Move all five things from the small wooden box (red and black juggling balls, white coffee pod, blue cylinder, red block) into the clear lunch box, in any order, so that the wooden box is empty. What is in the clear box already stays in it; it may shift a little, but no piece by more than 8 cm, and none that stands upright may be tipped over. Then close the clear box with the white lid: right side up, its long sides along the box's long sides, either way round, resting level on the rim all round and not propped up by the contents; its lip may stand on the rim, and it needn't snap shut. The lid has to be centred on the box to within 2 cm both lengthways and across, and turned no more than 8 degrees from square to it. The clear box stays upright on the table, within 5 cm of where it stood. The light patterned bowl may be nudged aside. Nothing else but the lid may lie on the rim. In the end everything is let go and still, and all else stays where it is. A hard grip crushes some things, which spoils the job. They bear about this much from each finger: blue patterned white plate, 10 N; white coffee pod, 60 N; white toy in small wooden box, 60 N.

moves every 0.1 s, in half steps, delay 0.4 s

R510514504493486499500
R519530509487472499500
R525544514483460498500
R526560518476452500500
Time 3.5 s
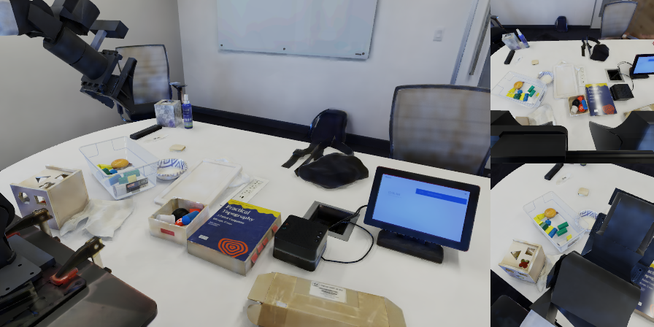C527 R425555438539568562584501446074

R522566520476446500500
R521562522476444500500
R521560516476442500500
R518560513475442501500
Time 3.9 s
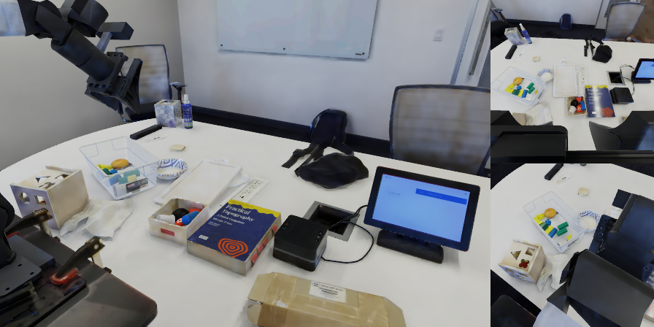C527 R429557439535570562589497454074

R513566506473444503500
R510572501471444506500
R508574500469444507500
R510574498469444507500
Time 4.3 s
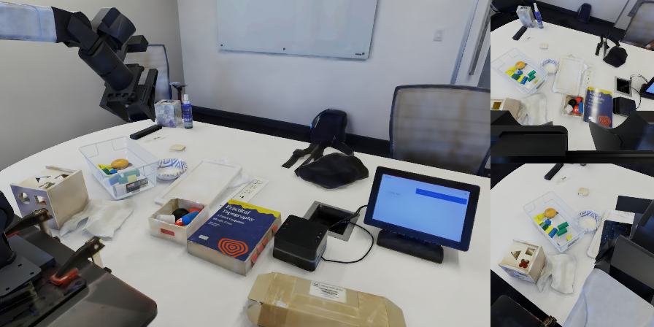C527 R434564443522575562597491476074

R508574494469444507500
R507574493469444507500
R507574490468446509500
R507576490468446509500
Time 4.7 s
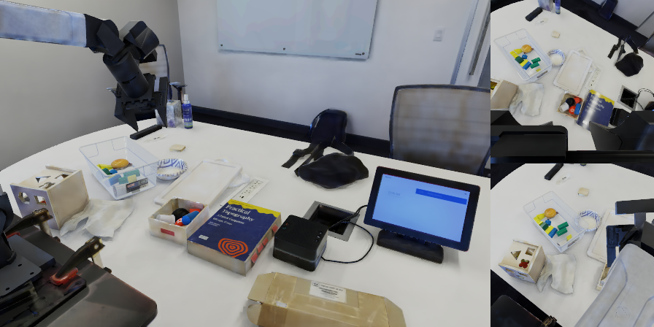C527 R440571446510581558599487501074

R508574488468446509500
R506576487468448509500
R506574484467448510500
R508574483467448510500
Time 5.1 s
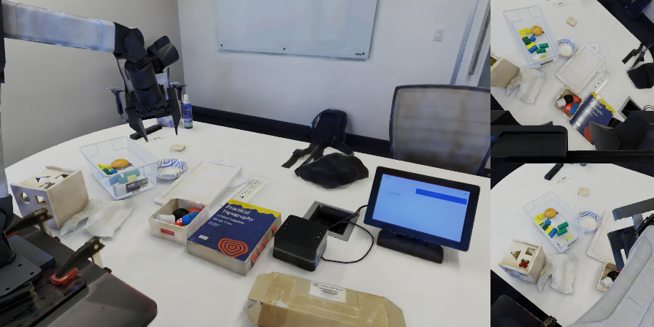C527 R444578448499587549595486526074

R510574480465448509500
R510576477464448508500
R510574474462448506500
R513570474463448505500
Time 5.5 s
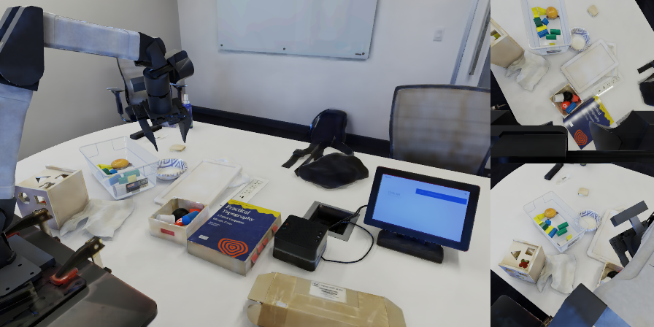C527 R449585451489592538586489550074

R511564475462448503500
R511562475462448503500
R513568474462448503500
R508576473461446505500
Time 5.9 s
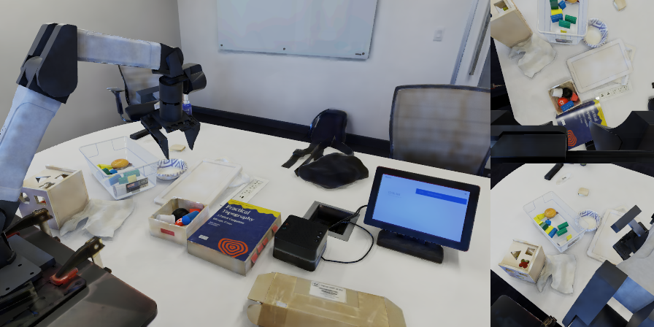C527 R454592453483595526572494569074

R503594470462450503500
R497602470465456503500
R490586469472466504500
R483586468476478508500
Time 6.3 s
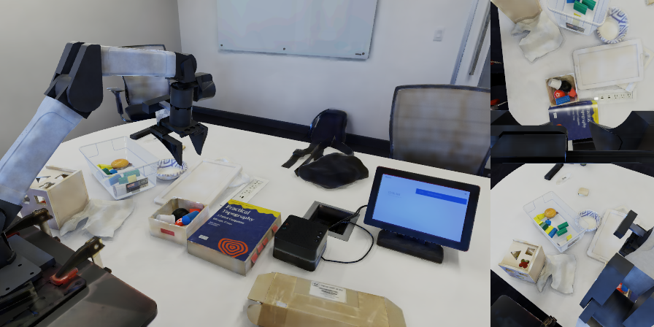C527 R460598455483598513555498583074

R481588470478486510500
R483588474481490510500
R485586478483492509500
R485582478483492509500
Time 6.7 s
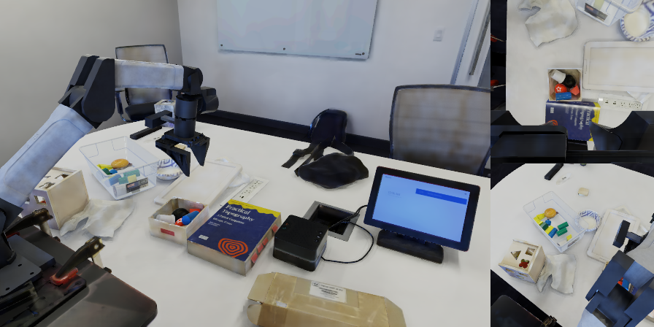C527 R463606454484599501540505592074

R485576478485494508500
R483572477485494508500
R482568475485494508500
R483566477485494508500
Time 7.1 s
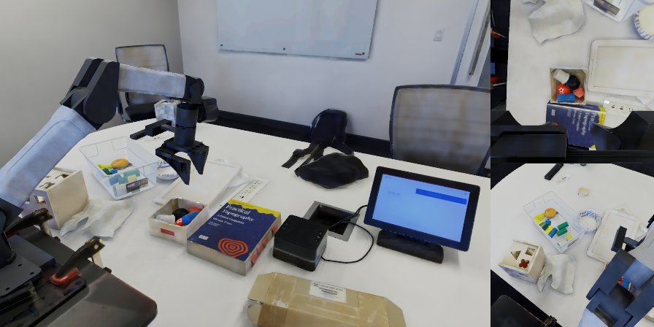C527 R462612452482598498537509592074

R483566477485494508500
R483564477485494508500
R482560475483494509500
R480556477483494509500
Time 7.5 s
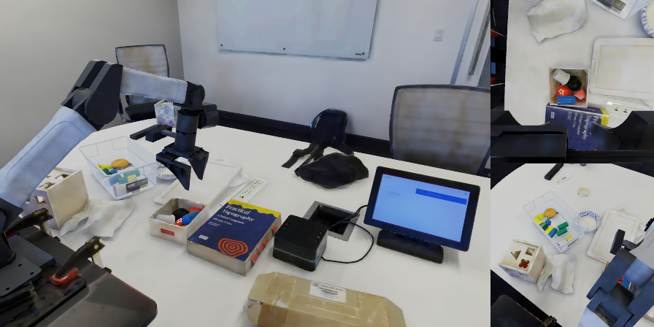C527 R462615452482598497537510592074

R480552477486494509500
R482546478486494509500
R482544478488494508500
R483540480488496508500
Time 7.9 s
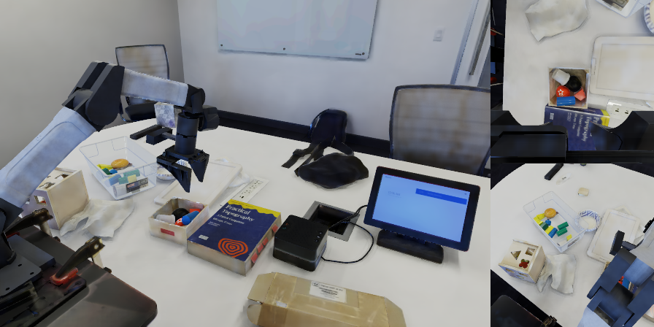C527 R462617452482598496537510592074

R486528485490498505500
R493512493
R496500499
R499496501
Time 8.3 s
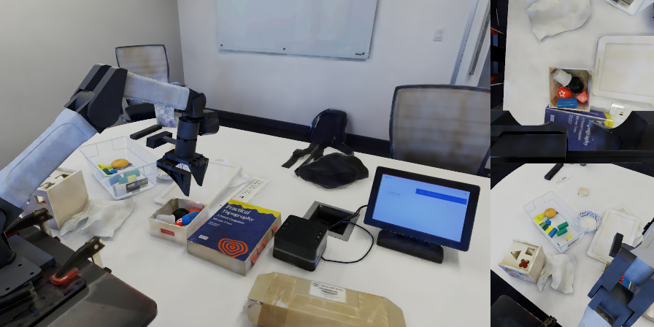C527 R461621450480598493535514593074

R501494501
R501494501
R501494501
R501494501
